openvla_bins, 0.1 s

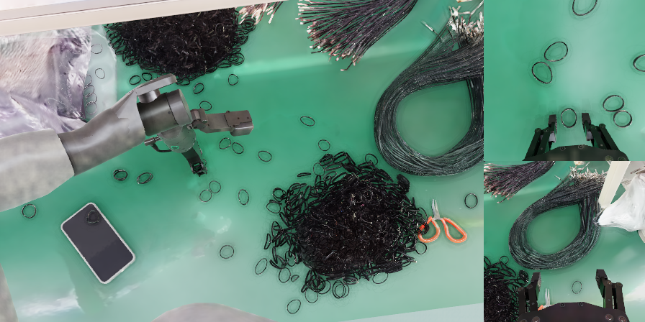R 457 30 717, 4 -55 83, 100 3 -3, 72. L -90 -1 935, 15 30 94, 30 89 -33, 34. Camera 896, 0 -35 -94

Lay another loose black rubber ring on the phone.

128 128 128 128 128 128 255 128 129 129 128 128 128 119
